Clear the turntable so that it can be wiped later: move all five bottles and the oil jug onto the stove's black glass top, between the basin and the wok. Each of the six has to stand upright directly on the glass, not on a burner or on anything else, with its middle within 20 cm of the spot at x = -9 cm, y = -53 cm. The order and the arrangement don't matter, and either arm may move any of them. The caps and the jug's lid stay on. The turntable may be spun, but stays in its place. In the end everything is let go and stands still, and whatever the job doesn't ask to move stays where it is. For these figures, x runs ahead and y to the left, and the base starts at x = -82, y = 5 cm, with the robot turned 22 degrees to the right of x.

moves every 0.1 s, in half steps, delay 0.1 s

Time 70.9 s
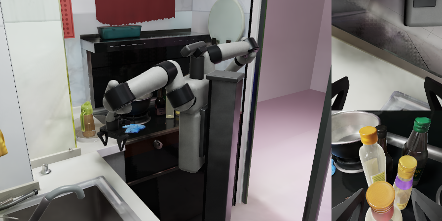C520 R536618708415536540542500591057e603552622 L442657561497600503587504450089e465571486

R473442480501486502523
R431466464500476500512
R397474455500468500500
R374482447499460498500
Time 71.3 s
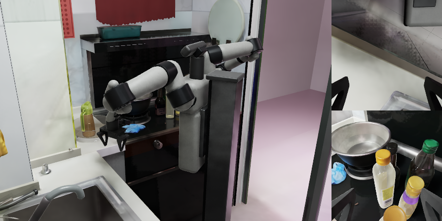C520 R528611704412535531533500594079e604551619 L442657561497600503587504450089e465571486

R363482444499456498500
R361486440499456498500
R362488438499456498500
R364496437499458498500
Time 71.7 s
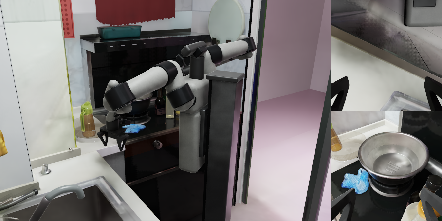C520 R502607694407536505505499600079e598551630 L442657561497600503587504450089e465571486

R365498438499458498500
R367504438500458496500
R370506443500460496500
R368512439499460498500
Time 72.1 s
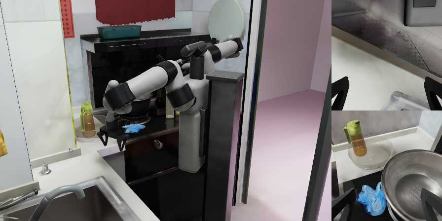C520 R472606682411538476474499597079e583554645 L442657561497600503587504450089e465571486

R369518438499462498500
R372528435500464496500
R374528434500464496500
R377534427499466498500
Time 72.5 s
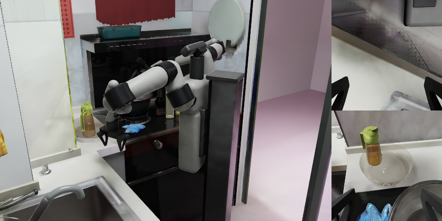C520 R449610672418540458454499589079e565560656 L442657561497600503587504450089e465571486

R379538422499470498500
R386546414498472496500
R390544409499474498500
R399546409499478498500
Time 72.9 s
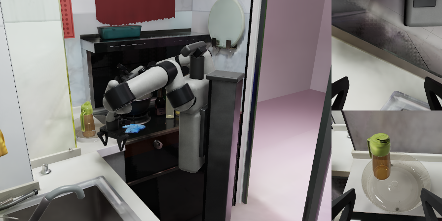C520 R423619657429542443437499577079e540571660 L442657561497600503587504450089e465571486

R408548409497480499500
R430540424497484499500
R450530441497490499500
R477510469
